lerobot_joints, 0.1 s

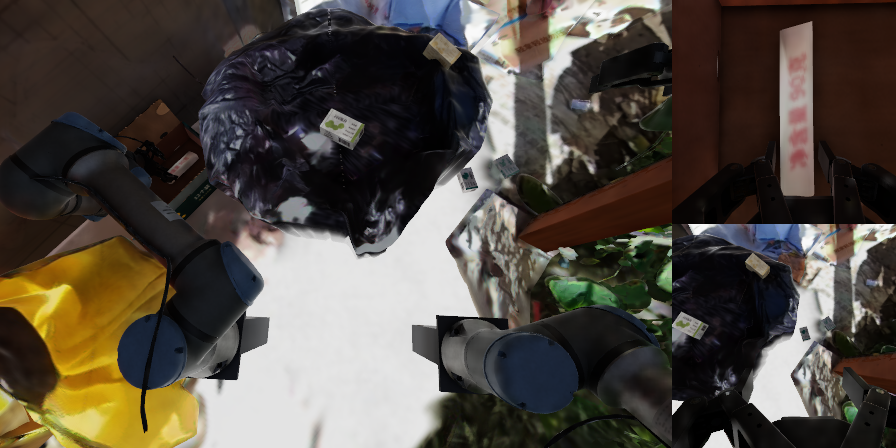R joints -72 -55 -112 -77 82 16, 375 -364 845, 45 -1 -89, -1 -100 0, 88. L joints -38 -176 -67 -26 73 89, 598 733 33, 24 -17 -96, -61 -80 -1, 45. Camera 76 -2 1183, 28 3 -96, 5 -100 -2
{"right_j1.pos": -72.0, "right_j2.pos": -54.8, "right_j3.pos": -112.3, "right_j4.pos": -77.2, "right_j5.pos": 81.9, "right_j6.pos": 15.8, "right_grip.pos": 100, "left_j1.pos": -37.9, "left_j2.pos": -176.0, "left_j3.pos": -67.2, "left_j4.pos": -26.4, "left_j5.pos": 73.0, "left_j6.pos": 88.5, "left_grip.pos": 52}

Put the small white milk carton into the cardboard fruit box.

{"right_j1.pos": -72.0, "right_j2.pos": -54.8, "right_j3.pos": -112.3, "right_j4.pos": -77.2, "right_j5.pos": 81.9, "right_j6.pos": 15.8, "right_grip.pos": 100, "left_j1.pos": -38.3, "left_j2.pos": -170.0, "left_j3.pos": -72.9, "left_j4.pos": -26.3, "left_j5.pos": 73.1, "left_j6.pos": 86.6, "left_grip.pos": 54}
